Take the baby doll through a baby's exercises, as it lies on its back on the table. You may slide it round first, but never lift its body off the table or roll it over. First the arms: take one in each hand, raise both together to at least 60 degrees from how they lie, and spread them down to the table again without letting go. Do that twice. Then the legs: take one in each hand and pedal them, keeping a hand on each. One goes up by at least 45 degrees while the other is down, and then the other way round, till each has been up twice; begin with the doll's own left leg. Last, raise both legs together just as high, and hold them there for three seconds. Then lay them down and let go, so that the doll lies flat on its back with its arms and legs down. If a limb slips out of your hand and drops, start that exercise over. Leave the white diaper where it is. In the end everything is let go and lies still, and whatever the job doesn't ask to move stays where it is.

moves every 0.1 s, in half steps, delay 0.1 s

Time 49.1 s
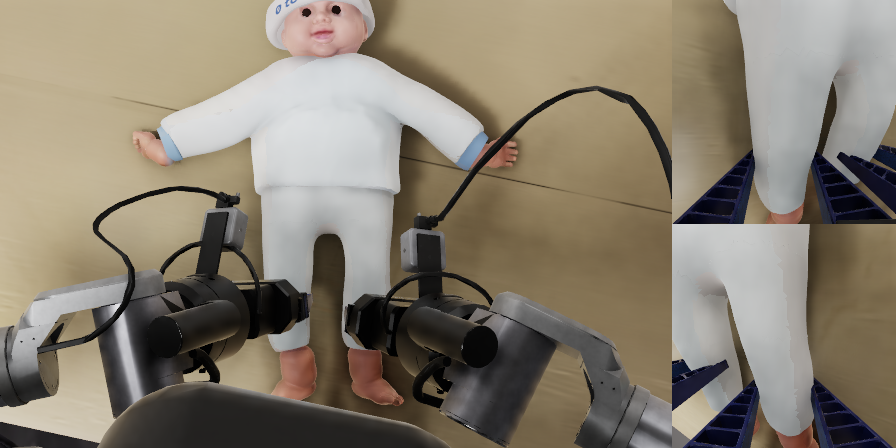C581 R505757266461587529591541497046e585669216 L484756269541587526591458499053e392682236

R494504491 L500504498
R494504491 L500504498
R494504491 L500504498
R494504491 L500504498
R496502491 L500504498
R496502491 L500504498
R494502491 L500504498
R494502491498500502525 L500502498498498500519
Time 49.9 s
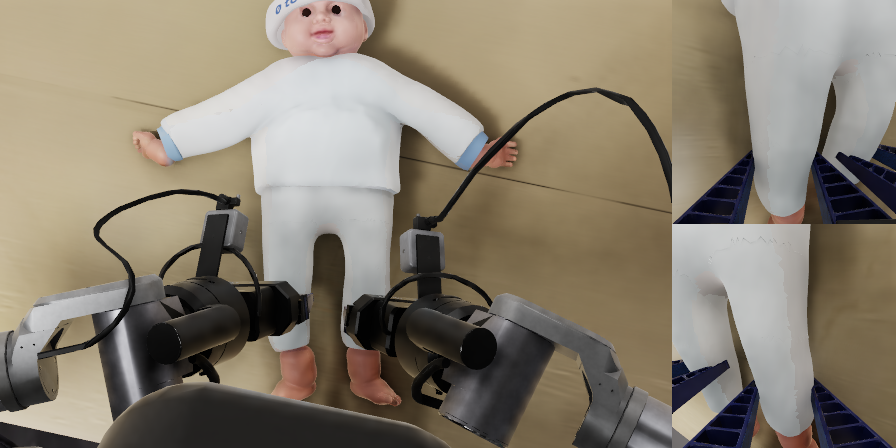C581 R505757266461587530591541497046e585669216 L484756269542587527590457498053e392682236

R496500491498500502525 L500502498498498500519
R511468494498500500515 L488470500500500500512
R526436499 L472436502
R539410510 L463412510
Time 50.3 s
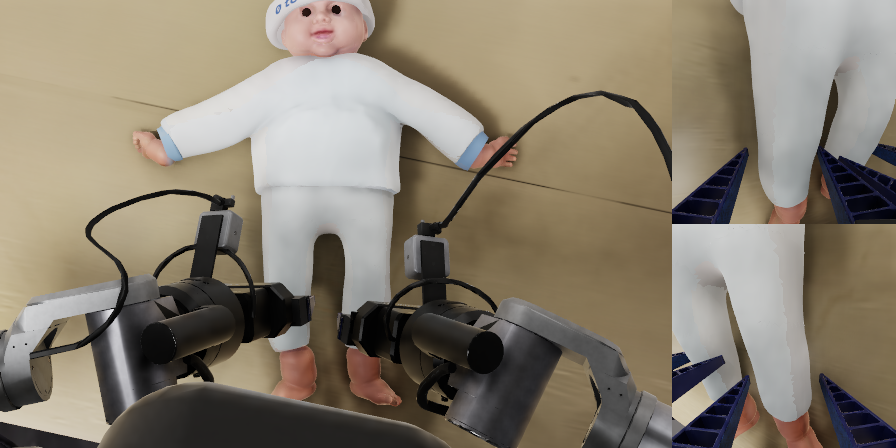C581 R507753263461588528591541496070e587666215 L481753269541588526591458499071e390680236

R542402508 L459404510
R543410512 L461410520
R542420514 L463418528e462458512
R525454511 L480452520e480478502
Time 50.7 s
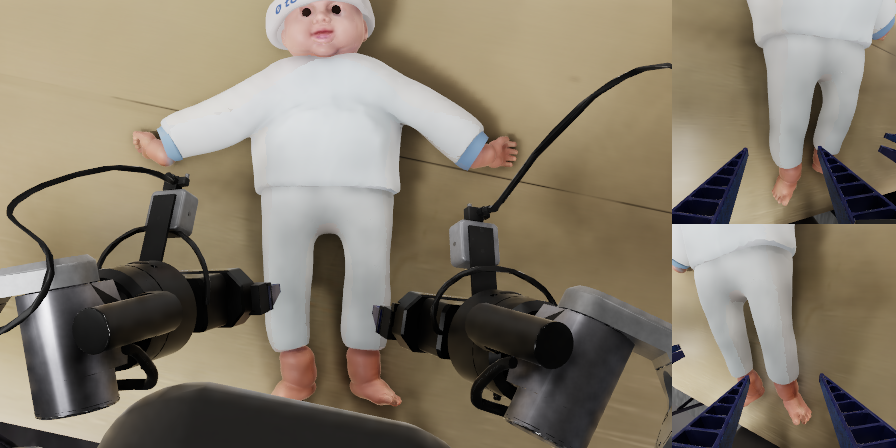C581 R516736264461588528591542496070e596654215 L472736271541588526591458499071e381672239

R504484509 L496484509
R496496501
R496496501
R496496503
R496498503
R498498502
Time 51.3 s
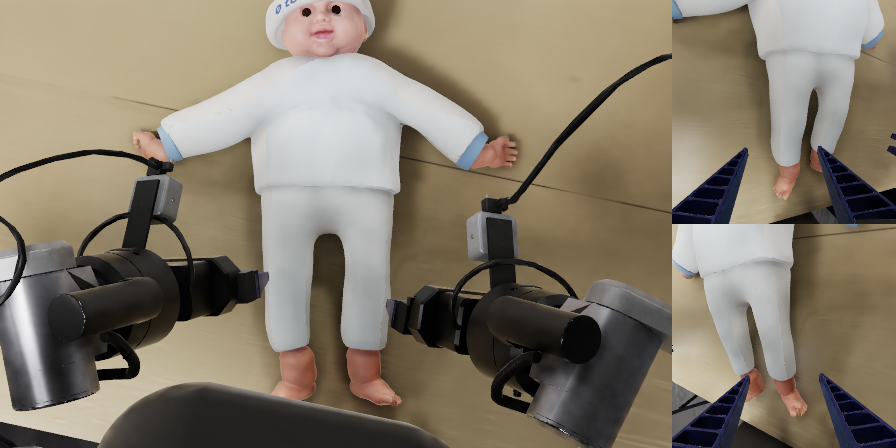C581 R518732265461588528591542496070e598649214 L471732273541587527591458499071e378669240

hold
hold
hold
hold
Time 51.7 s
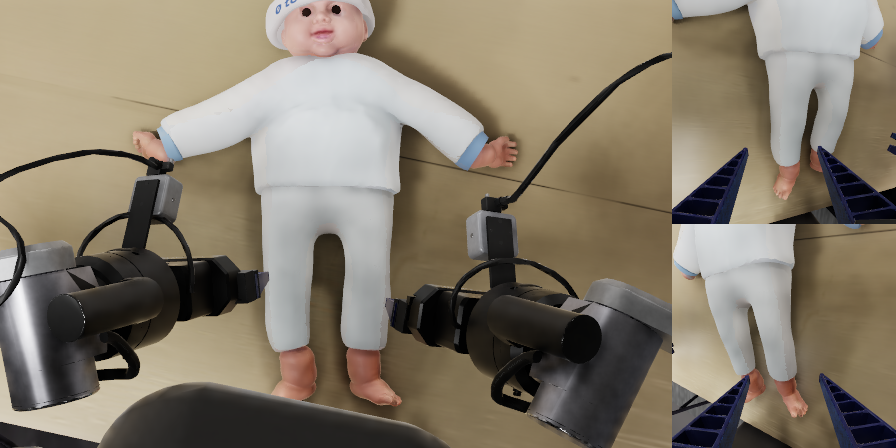C581 R518732266461587529591542496070e598649214 L471732273541587527591458498071e378669240

hold
hold
hold
hold
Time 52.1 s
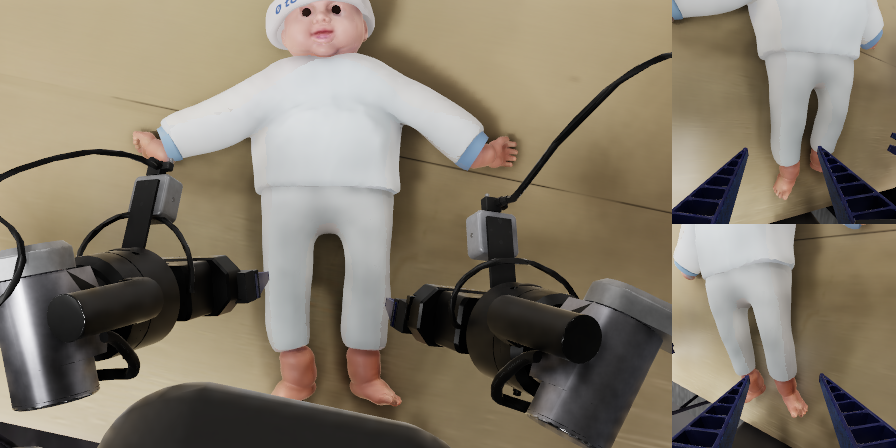C581 R518732266461587529591542496070e598649214 L471732273541587527591458498071e378669240

hold
hold
hold
hold
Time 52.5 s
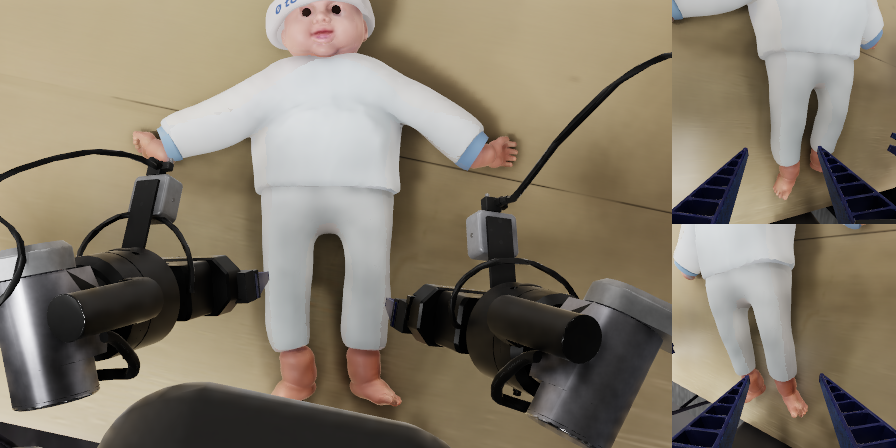C581 R518732266461587529591542496070e598649214 L471732273541587527591458498071e378669240

done
